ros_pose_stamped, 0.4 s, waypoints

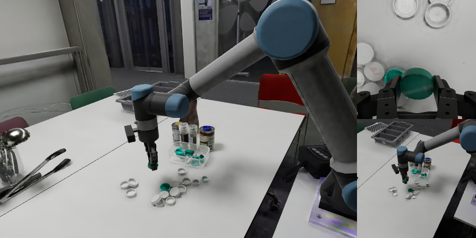R 614 232 106, -2 0 -100, 82 -57 -1, 37. Camera 69 754 617, 56 -72 -41, -80 -59 -6
pose: {position: {x: 0.6145, y: 0.2320, z: 0.1057}, orientation: {x: -0.886, y: -0.463, z: 0.008, w: 0.002}}
gripper: {position: 0.0372}

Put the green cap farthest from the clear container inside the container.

pose: {position: {x: 0.6163, y: 0.2317, z: 0.1138}, orientation: {x: -0.886, y: -0.463, z: 0.004, w: -0.001}}
gripper: {position: 0.0001}
